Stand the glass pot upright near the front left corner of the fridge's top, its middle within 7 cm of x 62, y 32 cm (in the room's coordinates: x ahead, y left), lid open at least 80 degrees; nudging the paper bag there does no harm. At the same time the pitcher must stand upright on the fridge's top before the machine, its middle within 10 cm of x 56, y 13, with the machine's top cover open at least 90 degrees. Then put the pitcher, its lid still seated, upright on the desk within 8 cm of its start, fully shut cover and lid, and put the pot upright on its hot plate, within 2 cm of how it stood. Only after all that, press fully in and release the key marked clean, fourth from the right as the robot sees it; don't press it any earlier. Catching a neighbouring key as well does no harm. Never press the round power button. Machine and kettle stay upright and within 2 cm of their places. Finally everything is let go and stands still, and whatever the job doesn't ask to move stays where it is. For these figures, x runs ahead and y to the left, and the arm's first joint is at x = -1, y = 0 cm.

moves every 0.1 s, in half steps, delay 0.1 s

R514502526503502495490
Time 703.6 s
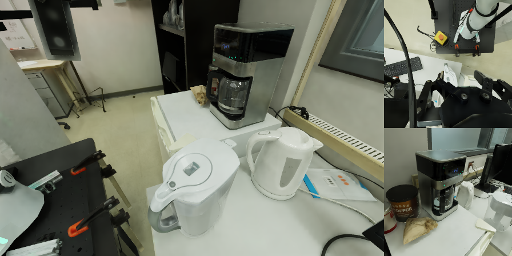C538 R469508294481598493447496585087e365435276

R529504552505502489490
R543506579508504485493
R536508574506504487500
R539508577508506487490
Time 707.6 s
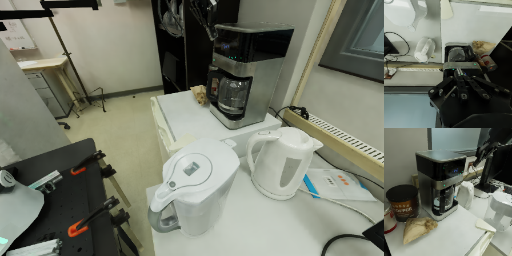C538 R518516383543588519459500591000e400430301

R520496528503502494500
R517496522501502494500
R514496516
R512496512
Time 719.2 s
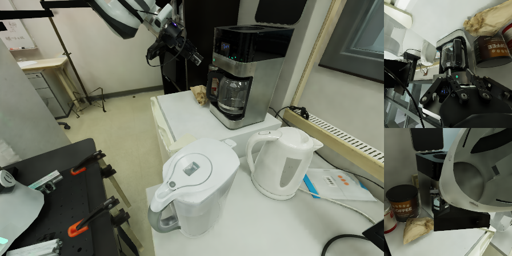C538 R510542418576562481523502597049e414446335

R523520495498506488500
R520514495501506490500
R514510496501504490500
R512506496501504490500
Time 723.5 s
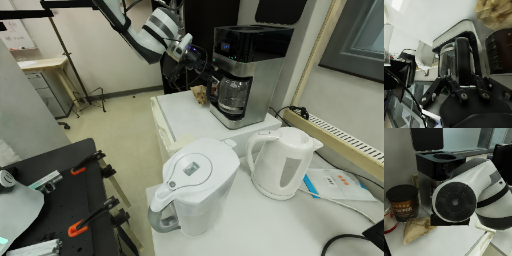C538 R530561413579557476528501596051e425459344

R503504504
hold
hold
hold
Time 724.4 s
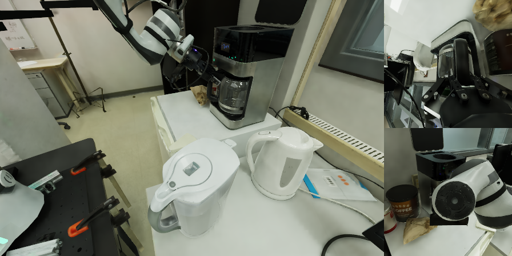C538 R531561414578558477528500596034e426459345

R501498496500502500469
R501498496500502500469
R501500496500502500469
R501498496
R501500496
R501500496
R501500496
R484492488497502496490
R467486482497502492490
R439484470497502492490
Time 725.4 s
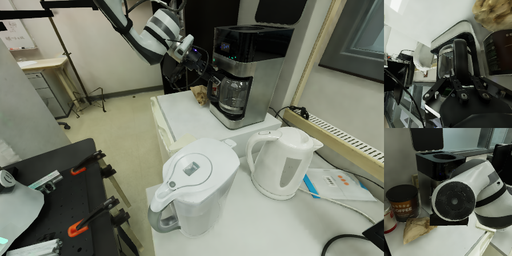C538 R530561414579557477528500596031e425459345

R414482459497500492490
R394480452499500494490
R383478445
R381476440
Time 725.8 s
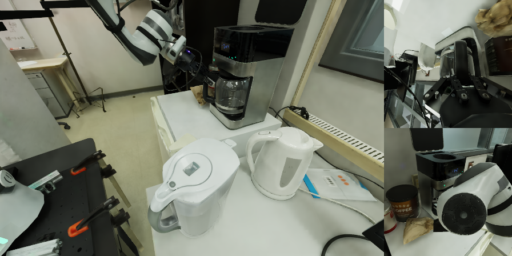C538 R521561411579556476528501596031e421455343

R378476436
R402476447
R403474455501496494490
R401472459501492494490
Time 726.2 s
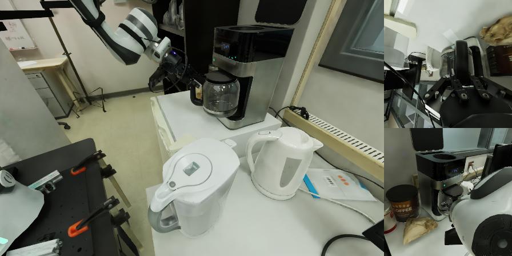C538 R509561405579557475529501596030e416449340

R396472462501490494490
R393468483501480494490
R391466503501470494490
R397466528503460492490
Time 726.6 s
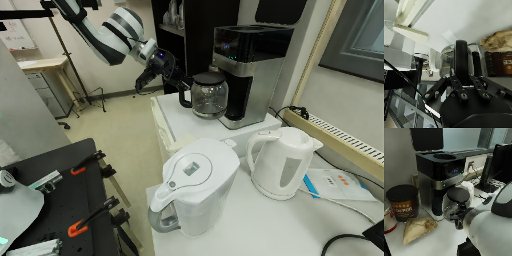C538 R497562403580556479524502597030e411445336

R404470548503454494490
R429470540505462493490
R436472547505464493490
R439474553507464493490
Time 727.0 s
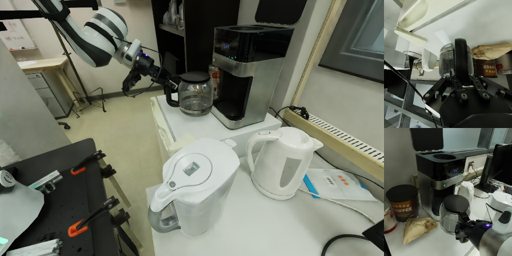C538 R484562409583556493506503600030e407442333

R443476554507466495490
R438484559507470495490
R434488564507472495490
R429496572507472495490
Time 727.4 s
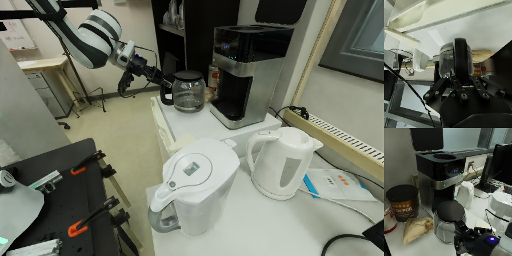C538 R477563416583556505492503600030e405442333

R445496558507478495490
R452502559507480495490
R460504558507482495490
R462502562507484495490
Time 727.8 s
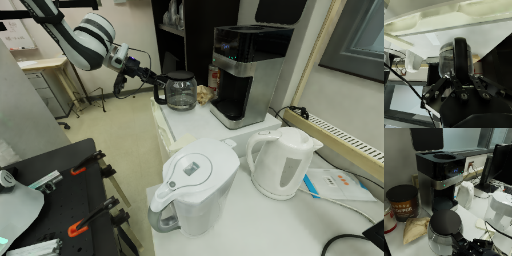C538 R469566422582556513482503598030e404443335

R464500562507486495490
R468498559507486495490
R476490548507490495490
R485492538507492495490
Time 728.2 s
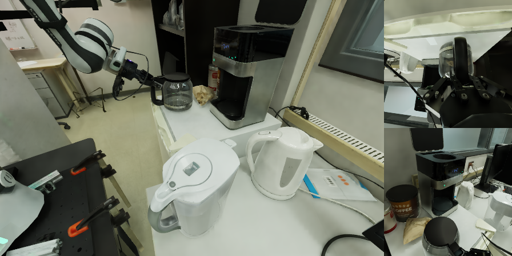C538 R464570428581556518477503597030e404445339

R490494532507494495490
R492498527507494495490
R489504526507494495490
R489508524507494495490
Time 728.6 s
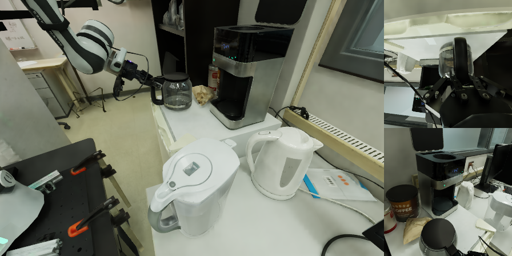C538 R463570430581555519476503597030e404446340

R487512522505494495490
R487510520506496497490
R488508518506496497490
R488506516504496497490
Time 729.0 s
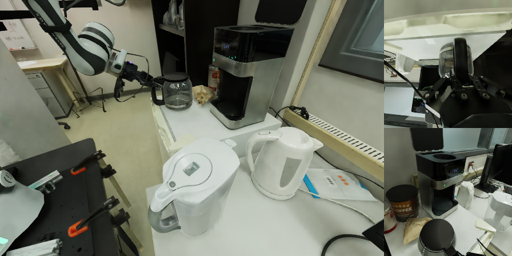C538 R463571431582554520475502597030e404447341

R488504516504496497490
R488504516504496497490
R488504516504496497490
R490504514
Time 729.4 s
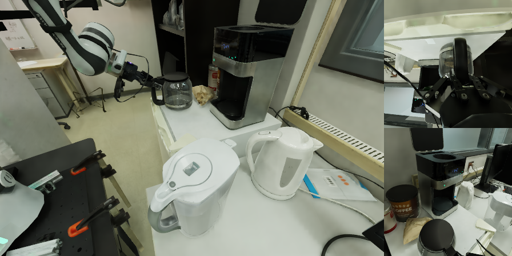C538 R463572431582554520475501597030e404447341

R491502509
R493502507
R496502503
R496502501
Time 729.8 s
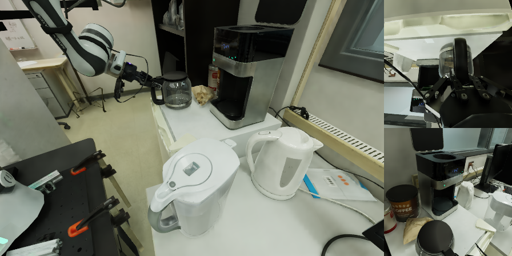C538 R462572432582553522474501596030e404447342

hold
hold
R498502500500500502532
R498502500500498500532
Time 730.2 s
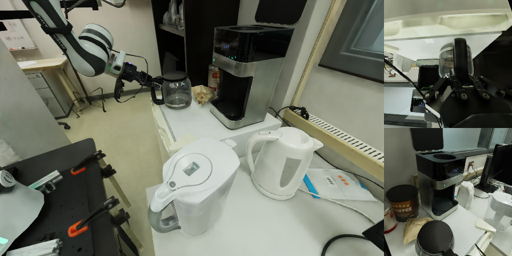C538 R462572433582553522474500597030e404448342

R498502500500498500532
R502500498500500500523
R506496497500500500513
R506494497500500500505
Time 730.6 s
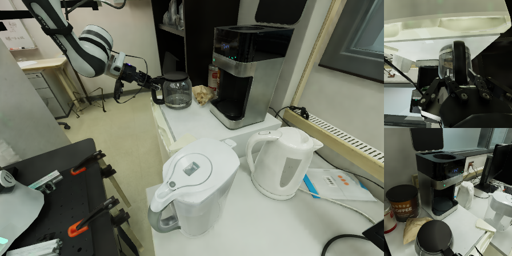C538 R461573433582553523473500596059e404448343

R506494497
R505494495
R505496495
R503496495
R502496498
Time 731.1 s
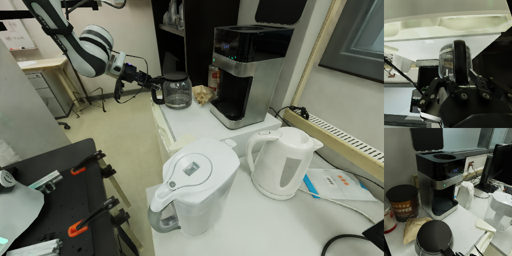C538 R462572433582553522474500596062e404448343

R500496498
R498496498
R494486497494494513505
R489478495487486526505
R491466491483482535509
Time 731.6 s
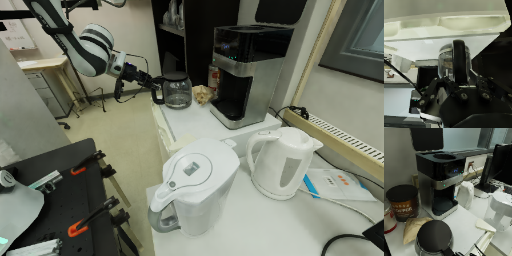C538 R461572434579556525470500595067e404446340

R492458483479480539505
R487456480479480541509
R481460478479480541505
R481466478479480537510
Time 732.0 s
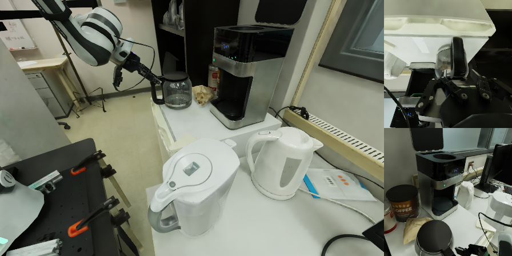C538 R461565434563573527460501592077e407442333

R481472478481478535505
R487478478480476533507
R492480475482474531500
R512484470483468525505
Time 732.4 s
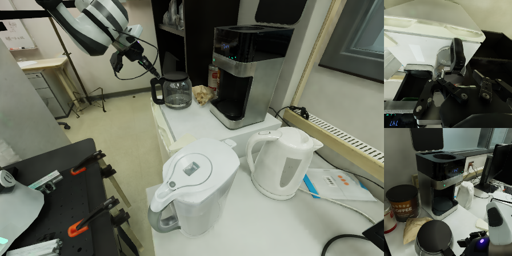C538 R461560433546585527449501586085e408439326

R522486469487464520500
R524492468490468514500
R522500471491474509500
R513504476493478507500
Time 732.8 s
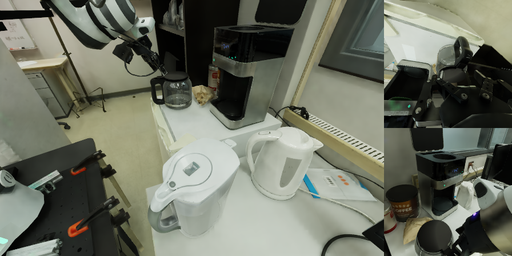C538 R467557431536588529437500578087e410438323

R505508481495482505500
R502508484497486505500
R502508484497488505500
R500508484497488505500
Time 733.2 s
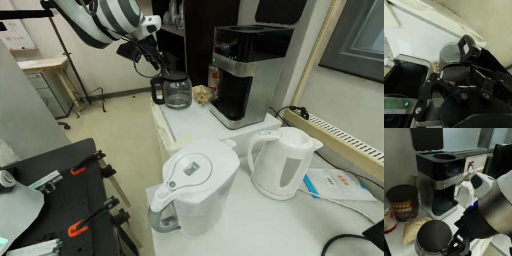C538 R471556429533589532429501571087e412438321

R502508484497490505500
R500508484497490505500
R496510486497494506500
R490510489497496506500
